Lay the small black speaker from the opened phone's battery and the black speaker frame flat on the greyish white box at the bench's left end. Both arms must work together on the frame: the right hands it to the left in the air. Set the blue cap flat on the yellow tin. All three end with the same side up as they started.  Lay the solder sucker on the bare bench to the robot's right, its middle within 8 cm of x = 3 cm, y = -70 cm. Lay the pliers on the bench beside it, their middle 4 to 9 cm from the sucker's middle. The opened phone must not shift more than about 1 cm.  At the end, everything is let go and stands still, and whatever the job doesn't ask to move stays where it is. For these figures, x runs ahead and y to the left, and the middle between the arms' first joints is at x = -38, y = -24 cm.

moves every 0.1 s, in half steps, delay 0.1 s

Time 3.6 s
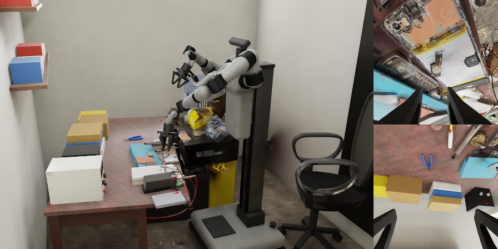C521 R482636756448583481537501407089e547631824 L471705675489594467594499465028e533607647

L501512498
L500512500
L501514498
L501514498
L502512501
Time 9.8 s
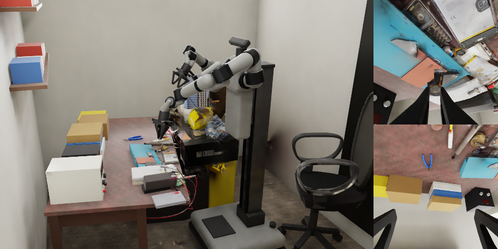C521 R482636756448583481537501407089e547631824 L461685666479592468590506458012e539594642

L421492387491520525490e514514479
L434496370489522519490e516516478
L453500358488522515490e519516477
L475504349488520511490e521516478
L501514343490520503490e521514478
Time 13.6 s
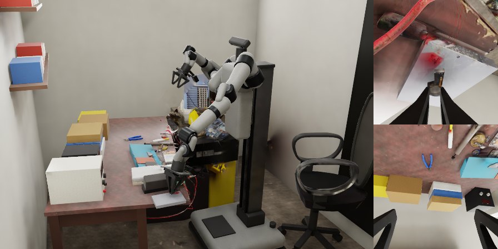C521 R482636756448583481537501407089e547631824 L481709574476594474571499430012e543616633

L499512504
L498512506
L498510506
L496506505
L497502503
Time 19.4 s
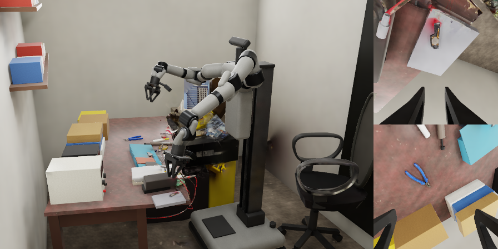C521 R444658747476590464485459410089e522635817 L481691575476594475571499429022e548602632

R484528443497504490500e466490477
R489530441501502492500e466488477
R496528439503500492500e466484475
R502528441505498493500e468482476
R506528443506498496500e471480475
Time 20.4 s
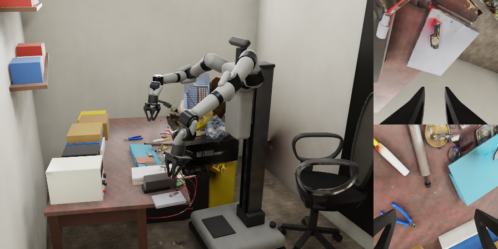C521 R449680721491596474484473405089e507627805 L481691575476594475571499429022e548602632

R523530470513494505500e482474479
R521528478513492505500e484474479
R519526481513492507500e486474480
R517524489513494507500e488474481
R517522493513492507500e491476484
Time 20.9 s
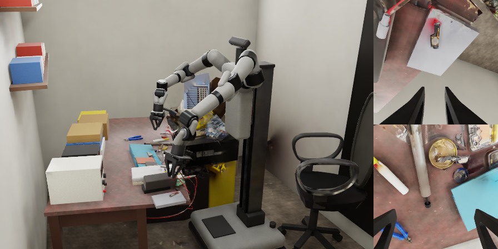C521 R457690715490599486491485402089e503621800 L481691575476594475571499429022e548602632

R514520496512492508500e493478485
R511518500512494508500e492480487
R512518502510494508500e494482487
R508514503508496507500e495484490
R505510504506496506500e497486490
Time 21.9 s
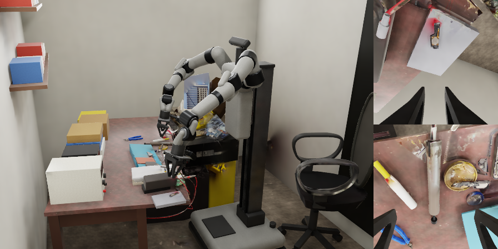C521 R463698717484599500500500400089e501614796 L481691575476594475571499429023e548602632

hold
hold
hold
R487520500501500503460
R478538501501500503460
R478548501500500500460
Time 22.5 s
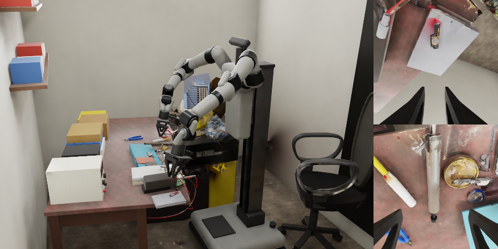C521 R461699717482598500499500400065e501615795 L481691575476594475571499429023e548602632

R487546500499500497479
R490538499501498498495
R493520495
R498516495
R498518495
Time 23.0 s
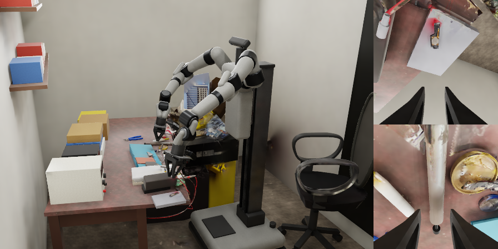C521 R457708718482598501499501400033e500620792 L481691575476594475571499429023e548602632

R496522499
R499518497
R499512496
R499510496
R501512498
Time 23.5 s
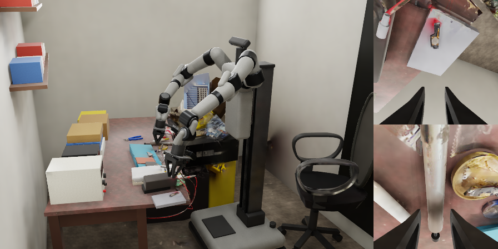C521 R456711718482598501499501400033e499622791 L481691575476594475571499429023e548602632

R501514498
R501512498
R501506498
hold
hold
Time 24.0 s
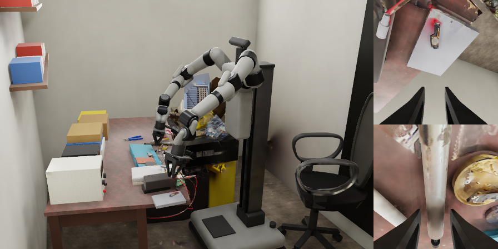C521 R456713718482598501499501400033e499623790 L481691575476594475571499429023e548602632

hold
hold
hold
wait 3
R500502500500500500467
R500500500500500500467
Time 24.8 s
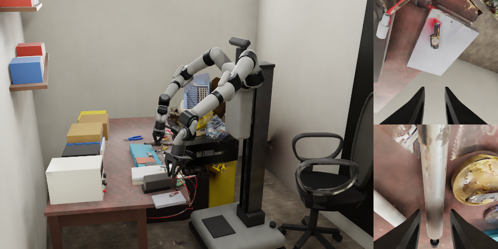C521 R456714718482598501500501400026e499623790 L481691575476594475571499429023e548602632

R500500500500500500480
R502500501500500500481
R502500501500500500481
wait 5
R500474500
R500450500
R493424521
R478404539
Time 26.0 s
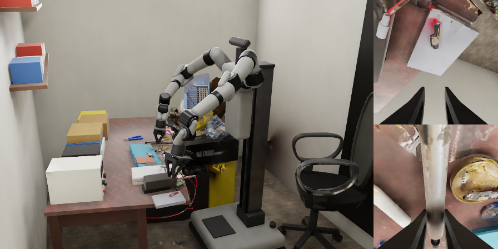C521 R457709718483599500500500400019e500621792 L481691575476594475571499429023e548602632

R466432565503500503490
R464468576503498503490
R471490575
R476502579501498498490
R470498578502498501490
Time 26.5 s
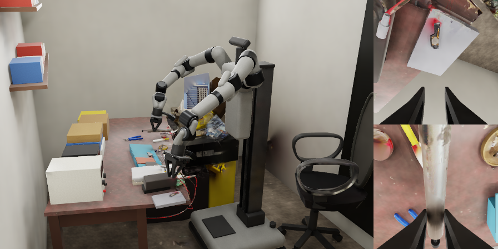C521 R451698731482598499503500400019e503610799 L481691575476594475571499429023e548602632

R466496577501498503490
R471498575
R471498577500498500490
R473498577
R471498577502498501490
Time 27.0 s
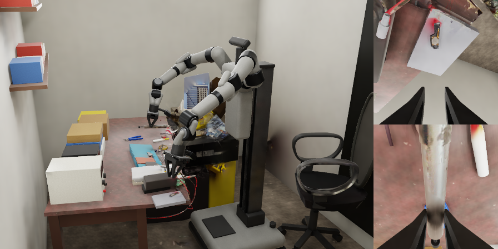C521 R444697749482598498506499400019e506607804 L481691575476594475571499429023e548602632

R471498575
R473500575502498501490
R473498575500498500490
R473498575501498498490
R473498575503498499490
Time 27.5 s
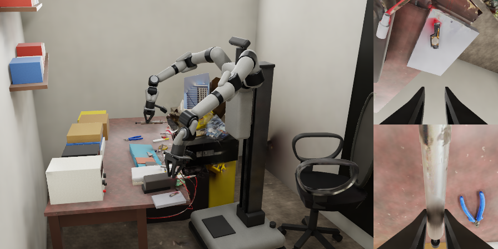C521 R437697766482598498509499400019e508606805 L481691575476594475571499429023e548602632

R474500574502498501490
R476500568500496500490
R477500570
R476510568500498500490
R476522562498496499490
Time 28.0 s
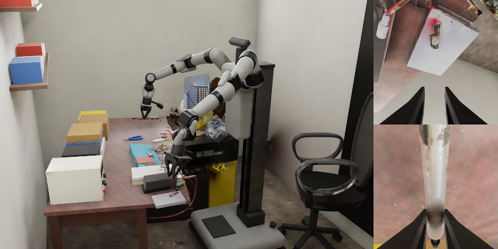C521 R430697786481598499511501401019e507609806 L481691575476594475571499429023e548602632

R482530557
R494522530
R498528506
R496536499
R493538502
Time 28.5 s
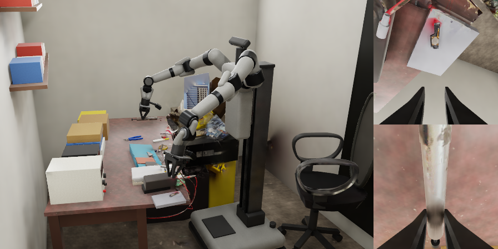C521 R427703795482598498513500401019e505615803 L481691575476594475571499429023e548602632

R497536508
R495526502
R492514497
R495512496
R494510498
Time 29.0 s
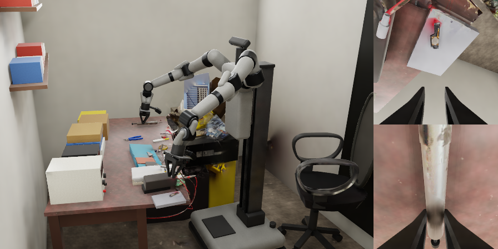C521 R427710797483598498513500401019e503620801 L481691575476594475571499429023e548602632

R494510498
R497512497
R497512497
R494510498
R496506499
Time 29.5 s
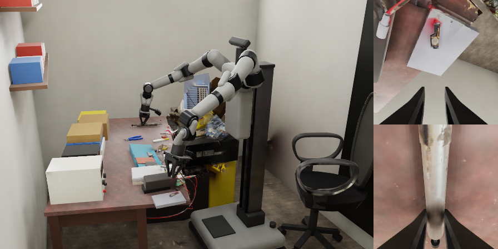C521 R426713797482598498513500401019e503622800 L481691575476594475571499429023e548602632

R496500499
R495498496
R496498499
R496498499
R496498499
R496498499
hold
R498498499500498500524
R498500499500498500524
R501500498500500500521
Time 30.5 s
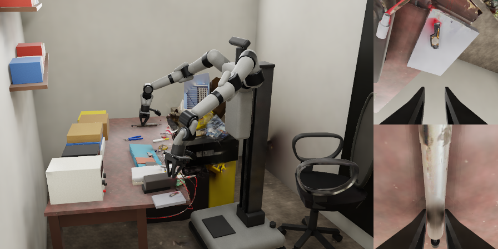C521 R426713797482598498513500401029e502622800 L481691575476594475571499429023e548602632

hold
hold
R500500506
R499500504
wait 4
R500474500
R500448500
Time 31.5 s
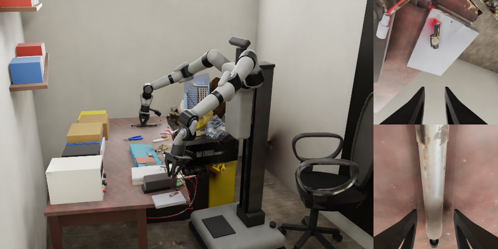C521 R426713796482598498513500401041e503621800 L481691575476594475571499429023e548602632

R499414496
R491390490
R486420463501494504500
R487464442501490504500
R493492423497486501500
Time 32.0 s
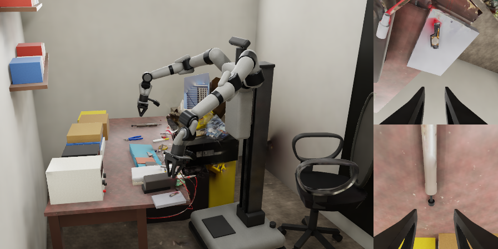C521 R423694793479598498514501401041e504612803 L481691575476594475571499429023e548602632

R498506416498486499508
R493502419497486501508
R491502416497486501505
R493498447499492502500
R494498445499492502500
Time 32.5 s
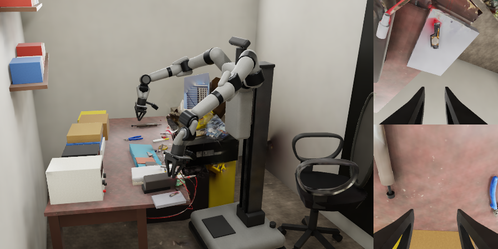C521 R422696775479598495524500403049e501614799 L481691575476594475571499429023e548602632

R492500440499490502500
R488500419497488503500
R493502442497492501500
R492500451499492502507
R490500444501490503507
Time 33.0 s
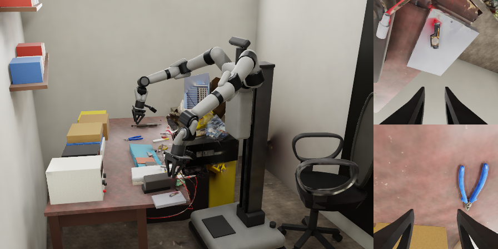C521 R421696760478597491532499405050e498616793 L481691575476594475571499429023e548602632

R490500426499488502505
R493498442499492502500
R491502459499494502500
R491508467
R493510459500494500500
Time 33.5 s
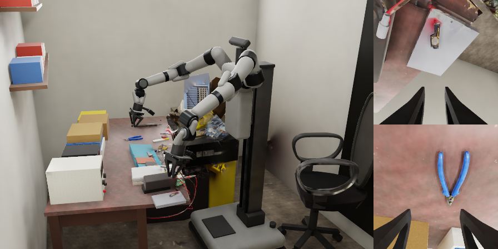C521 R418697749476597491538501407056e495618787 L481691575476594475571499429023e548602632

R496508456498492499500
R497504467
R497502480
R498506489
R498508493
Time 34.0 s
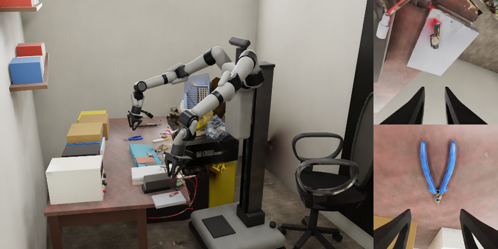C521 R417699742476596490541501409056e494620782 L481691575476594475571499429023e548602632

R498510493
R499510491
R499512491
R499512491
R498506493
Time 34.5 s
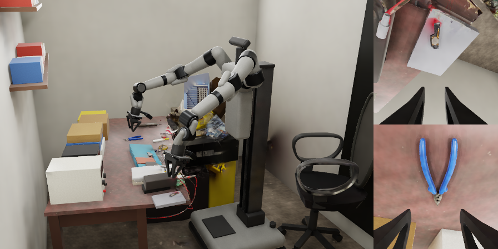C521 R416701741476597491541501409056e493621779 L481691575476594475571499429023e548602632

R500502494
R501502496
R499502496
hold
hold
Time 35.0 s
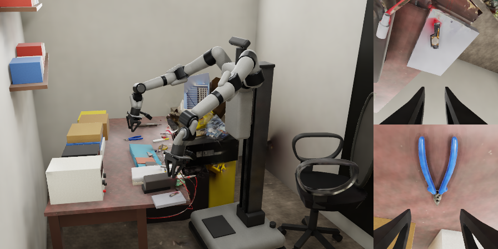C521 R415701741476596490541501409056e493622779 L481691575476594475571499429023e548602632

hold
hold
hold
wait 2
R502522501499498502500
R504540501
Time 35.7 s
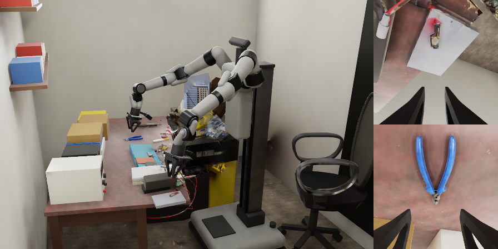C521 R415701740475596489541500409056e493622778 L481691575476594475571499429023e548602632

R508544503
R507540498
R499530496
R500524494
R499518496
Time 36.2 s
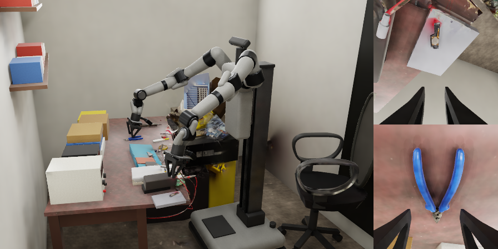C521 R415710740475596489542501409056e493626776 L481691575476594475571499429023e548602632

R499514497e495494477
R497512497e494490475
R499512497
R491502490
R494506492
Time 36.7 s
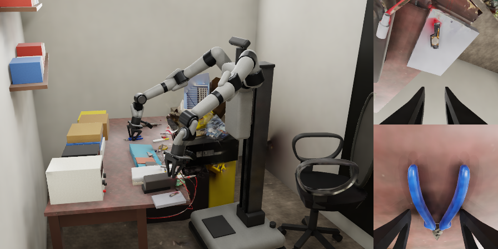C521 R416716741476597489542500409056e492626771 L481691575476594475571499429023e548602632

R497506497
R499502496e498492482
Re496490486
hold
hold
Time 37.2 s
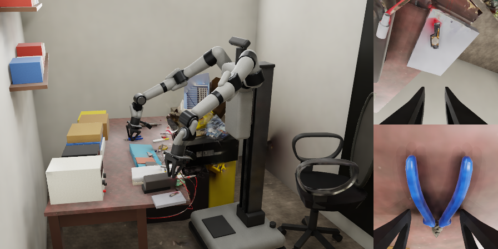C521 R414715740475596490542501409056e492625768 L481691575476594475571499429023e548602632

hold
hold
hold
R500500500501500498460
R499500502501500498460
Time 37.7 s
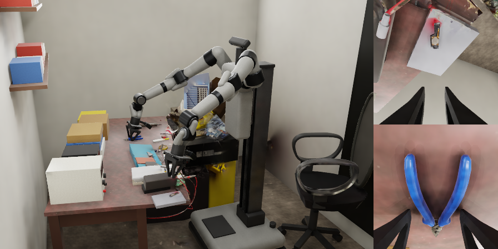C521 R414715740475596489542501409049e491625768 L481691575476594475571499429023e548602632

R501500498500498500472
R501500498500498500484
R501500504502500501484
R499500502500500500484
R499500504
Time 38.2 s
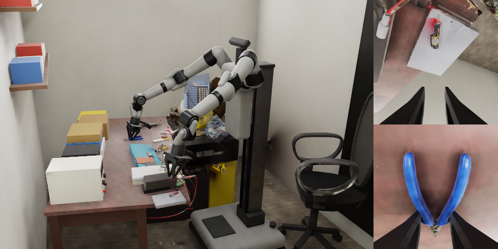C521 R414715740475596489542500409032e491625768 L481691575476594475571499429023e548602632

hold
hold
hold
R501476498
R500450500
R509436535502506501490
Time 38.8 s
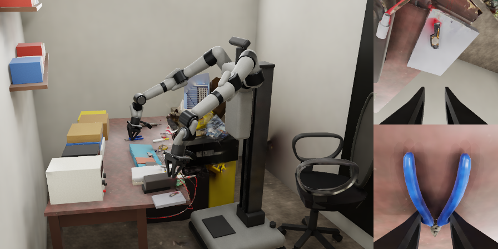C521 R416715739477597488542499409032e492624770 L481691575476594475571499429023e548602632

R505422563503514503490
R513452594506516502490
R518486598506518502490
R522500588504516501490
R529508580503516499490
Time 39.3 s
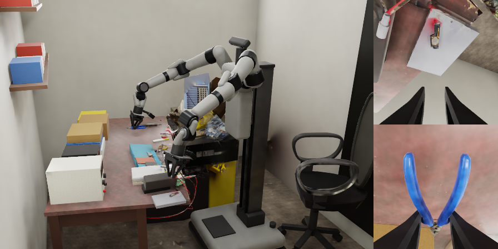C521 R419702753474596490533499406032e496614787 L481691575476594475571499429023e548602632

R525502579504516501490
R521498579504516501490
R522502580502516501490
R525508579502518501490
R528512576504516499490
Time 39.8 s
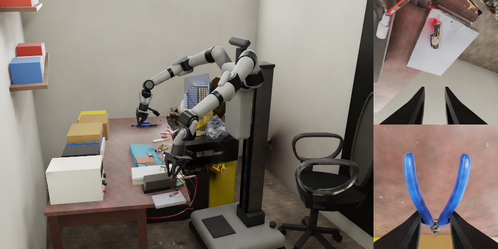C521 R425702769473596493521499402032e502610798 L481691575476594475571499429023e548602632

R516508550504510499490
R507520528
R505532515
R508538513500502500490
R506534513
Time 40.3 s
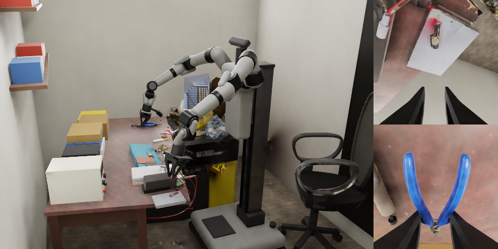C521 R428707778473596496515500401032e505610802 L481691575476594475571499429023e548602632

R502524511
R500516506
R497512501
R498512499
R498514499
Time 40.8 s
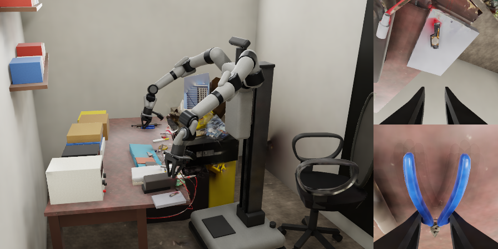C521 R429712780474596497514500401032e505613802 L481691575476594475571499429023e548602632

R498514499
R498514499
R498510499
R496506499
R496502501
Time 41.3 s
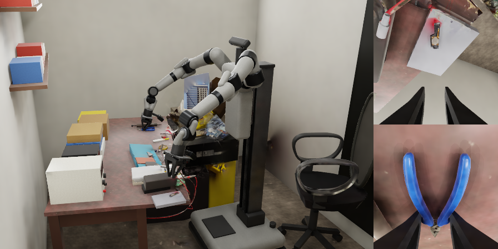C521 R430715780474596496514500401032e504614801 L481691575476594475571499429023e548602632

hold
hold
hold
R497500501500502500524
R500500500500502500524
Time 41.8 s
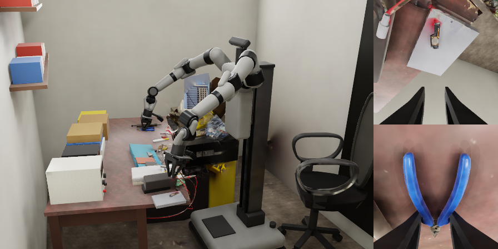C521 R429715780473596497514500401034e504615801 L481691575476594475571499429023e548602632

R502500501500502500519
hold
hold
hold
hold
